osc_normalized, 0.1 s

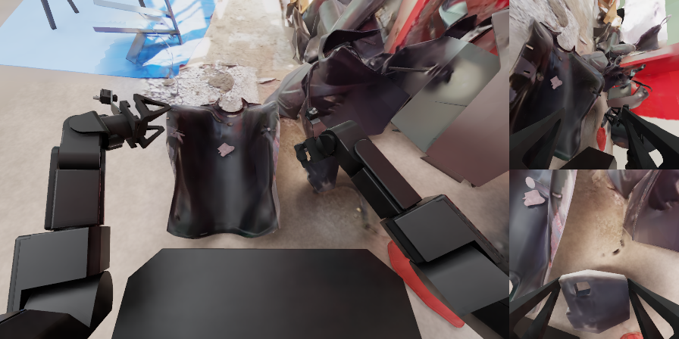R 588 -154 233, 42 11 -90, 41 -91 8, 97. L 604 265 354, 66 -63 -40, 6 -50 87, 84. Base. Camera 220 25 750, 50 0 -86, 0 -100 0

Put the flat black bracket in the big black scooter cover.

[0.000, 0.000, 0.000, 0.000, 0.000, 0.000, -0.50, 0.000, 0.000, 0.000, 0.000, 0.000, 0.000, -0.70, 0.008, 0.028, 0.001]
